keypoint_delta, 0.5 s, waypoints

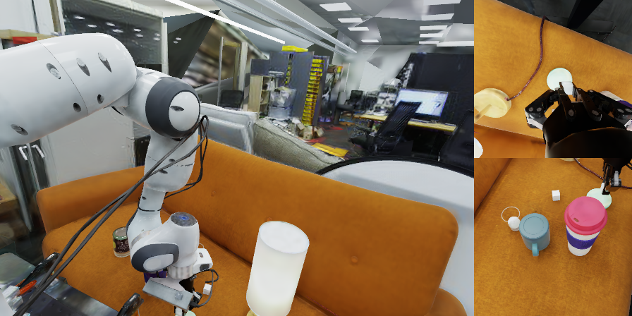R -121 722 533, -2 100 -2, -94 -1 33, 24. Camera 791, 3 34 94, 100 -8 0

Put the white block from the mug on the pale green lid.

R508525500481499511528500497
